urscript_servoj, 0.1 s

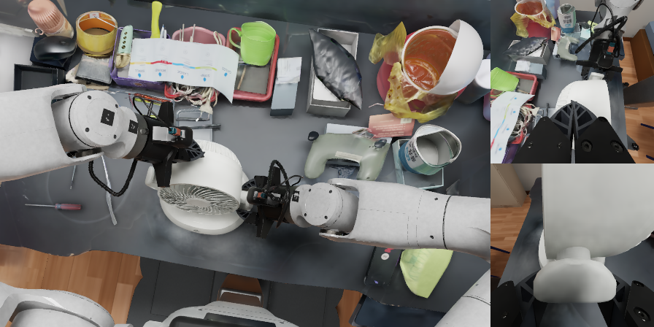R joints -12 -48 -40 -114 57 10 -1, 254 26 74, 4 68 -73, 100 -6 0, 41. L joints 125 44 -98 -126 -76 3 -22, 312 123 232, 9 -55 -83, -99 -15 0, 0. Camera 159 9 1038, 18 3 -98, 15 -99 0
servoj([-0.2027, -0.8363, -0.7045, -1.9919, 0.9975, 0.1728, -0.0150]) # right
rq_move(140) # right
servoj([2.1776, 0.7702, -1.7045, -2.2039, -1.3339, 0.0485, -0.3891]) # left
rq_move(255) # left

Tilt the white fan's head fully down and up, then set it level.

rq_move(255) # right
servoj([2.2020, 0.7737, -1.7106, -2.2016, -1.3245, 0.0415, -0.3766]) # left
